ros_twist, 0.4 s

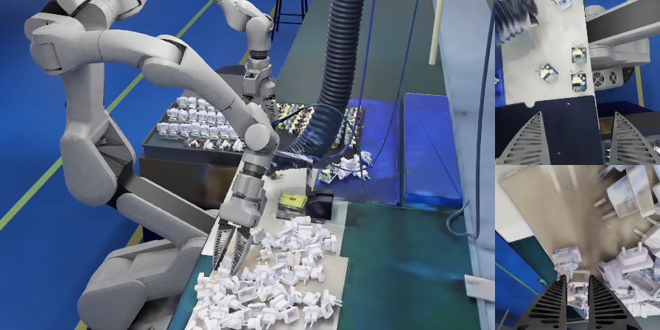R 495 -379 32, -18 -55 -82, 95 -31 0, 39. L 453 264 114, 0 -9 -100, -99 11 -1, 119. Camera 820 -1704 1066, -17 86 -48, 98 20 0

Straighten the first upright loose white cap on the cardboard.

right_twist: {linear: {x: 0.000, y: 0.000, z: 0.008}, angular: {x: -0.01, y: -0.02, z: -0.01}}
right_gripper: {position: 0.020}
left_twist: {linear: {x: 0.000, y: 0.000, z: 0.000}, angular: {x: 0.00, y: 0.00, z: 0.00}}
left_gripper: {position: 0.120}
